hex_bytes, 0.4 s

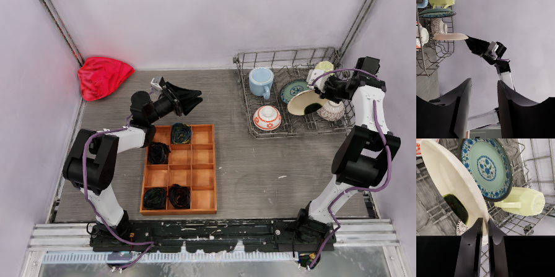R 394 775 633, -41 66 63, 30 -55 78, 4. L -52 718 573, 82 -5 58, -8 -100 3, 30. Camera 965, -2 87 49, 100 2 0

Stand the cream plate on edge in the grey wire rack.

7FA8078077F680A7E7FFF800800800800800800A56
